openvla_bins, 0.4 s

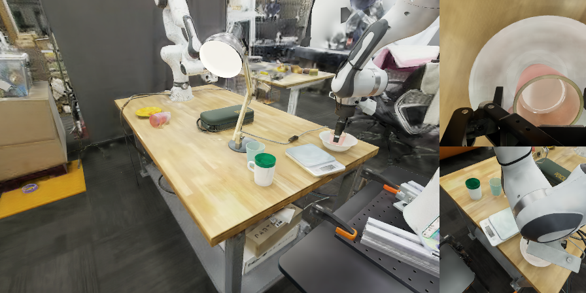R 539 -39 991, 3 87 49, -56 41 -71, 87. Camera 508, -2 -87 -49

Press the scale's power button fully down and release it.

121 95 97 124 141 135 255
